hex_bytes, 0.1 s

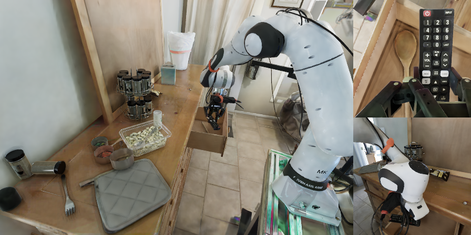R 257 591 913, -5 97 -26, -98 -10 -15, 43. Camera 505, 3 53 85, 100 -5 0

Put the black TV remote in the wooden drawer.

7AB7FB89C7CF8017F2F8C
